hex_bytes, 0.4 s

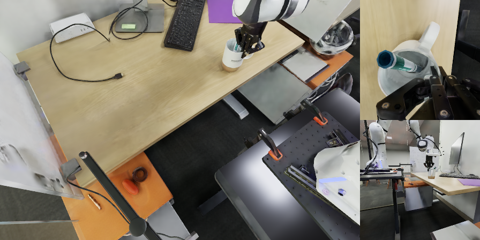R 258 575 584, 1 100 -1, 59 -2 -80, 7. Camera 676, 1 89 45, 100 -1 0

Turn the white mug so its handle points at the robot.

7647F07F780080AB98FFF
